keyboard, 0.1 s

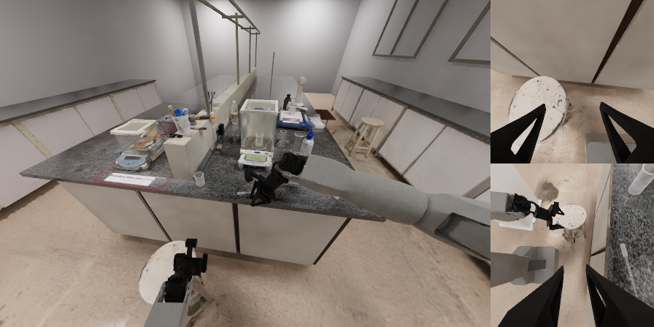R 30 479 375, -61 79 -10, -1 11 99, 36. L -236 755 277, -7 70 71, 100 10 0, 89. Base. Camera 611, 0 61 79, 100 0 0

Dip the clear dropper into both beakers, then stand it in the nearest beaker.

R> x1 B 5 -1 0.2
